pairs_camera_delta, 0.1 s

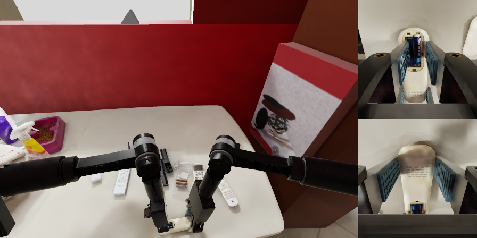R 42 389 645, -18 78 59, 17 62 -76, 43. L -54 382 625, 5 77 64, -17 -62 76, 22. Base. Camera 730, 0 -77 -64

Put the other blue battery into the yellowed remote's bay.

R: position x=+3 y=-2 z=+1 rotation rx=+0.2 ry=+0.1 rz=+0.2 grip=-43 | L: position x=+0 y=+0 z=+0 grip=+3
